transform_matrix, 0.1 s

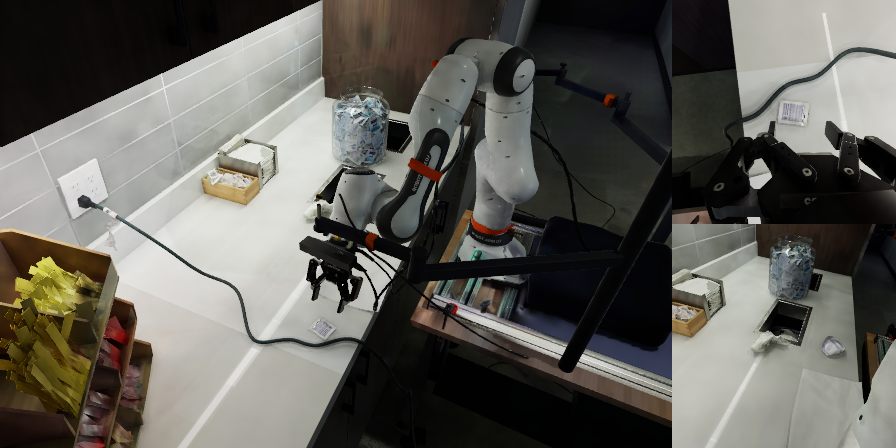R 272 514 66, 1 41 -91, 100 -8 -2, 72. Camera -102 1189 928, 37 -70 -62, -88 -48 2
matrix: 0.076 0.997 0.015 0.272 0.907 -0.075 0.414 0.514 0.413 -0.018 -0.910 0.066; gripper: 0.072

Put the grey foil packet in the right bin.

matrix: 0.074 0.997 0.016 0.272 0.908 -0.074 0.413 0.516 0.413 -0.016 -0.911 0.060
